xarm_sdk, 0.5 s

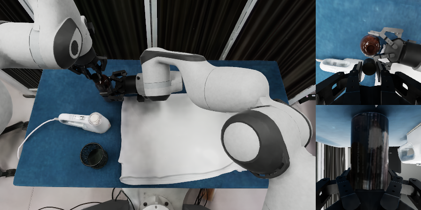R 562 247 103, -1 97 -25, -100 0 1, 60. L 539 246 247, -2 -1 -100, 23 -97 1, 26. Camera 191 -2 857, 37 2 -93, 6 -100 0
right.set_servo_cartesian([562.3, 246.5, 102.7, 176.9, 75.6, -92.8])
right.set_gripper_position(604)
left.set_servo_cartesian([538.7, 245.6, 246.7, 179.6, 1.1, 13.1])
left.set_gripper_position(261)

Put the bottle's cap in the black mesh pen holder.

right.set_servo_cartesian([564.0, 249.0, 90.7, 179.8, 75.8, -89.8])
right.set_gripper_position(207)
left.set_servo_cartesian([424.4, 250.5, 214.8, 176.3, 2.5, -31.8])
left.set_gripper_position(0)
